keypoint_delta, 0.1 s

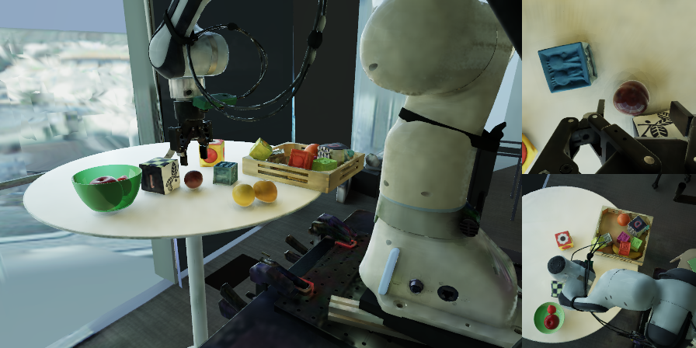R -184 242 859, 3 100 -2, -50 -1 -86, 74. Camera 325, 0 31 95, 100 0 0

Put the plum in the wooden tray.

R496501503492500501499501507
